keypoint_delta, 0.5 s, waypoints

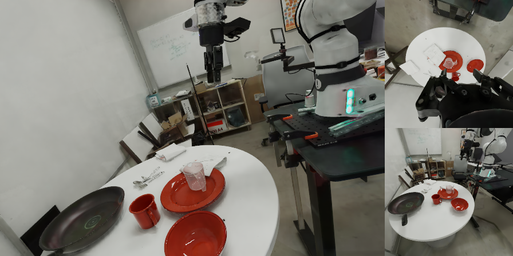R 50 70 623, -23 97 -4, 16 -1 -99, 78. Camera 455, -10 30 95, 95 31 0

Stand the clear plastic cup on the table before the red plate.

R451579508471494473545508521
